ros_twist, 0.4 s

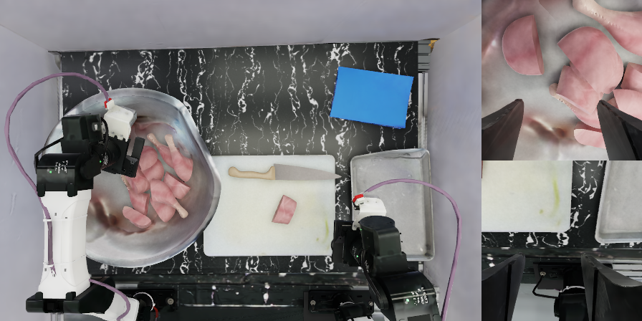R 235 -261 165, 15 0 -99, 1 -100 0, 60. L 448 322 123, 22 -1 -98, -31 -95 -6, 76. Camera 455 0 852, -2 1 -100, 0 -100 -1

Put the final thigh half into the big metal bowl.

right_twist: {linear: {x: 0.000, y: 0.000, z: 0.000}, angular: {x: 0.00, y: 0.00, z: 0.00}}
right_gripper: {position: 0.060}
left_twist: {linear: {x: -0.037, y: -0.109, z: 0.005}, angular: {x: -0.04, y: 0.00, z: -0.02}}
left_gripper: {position: 0.076}
